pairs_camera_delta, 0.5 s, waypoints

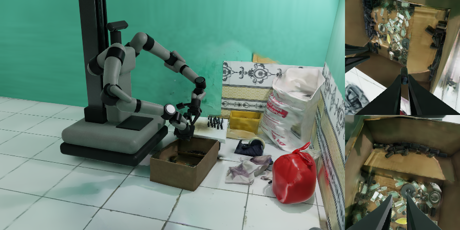R 77 129 1809, 18 58 79, 96 6 -27, 17. L 112 44 1920, -18 96 -22, 29 26 92, 9. Camera 918, 0 -94 -34

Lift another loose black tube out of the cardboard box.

R: position x=-19 y=+130 z=-87 rotation rx=-30.8 ry=-15.5 rz=+0.0 grip=-1 | L: position x=+31 y=-31 z=+136 rotation rx=+28.7 ry=+3.5 rz=-10.3 grip=-4
